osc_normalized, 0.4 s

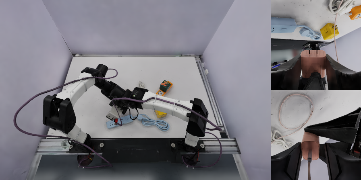R 248 95 170, 34 42 -84, 35 77 53, 39. L 265 103 149, -3 -53 -85, 75 -57 33, 43. Camera -112 12 853, 52 0 -86, -1 -100 0

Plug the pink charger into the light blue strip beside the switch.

[-0.003, 0.002, -0.002, 0.009, -0.002, -0.001, 0.28, 0.000, -0.001, -0.006, 0.003, 0.001, -0.006, 1.00]
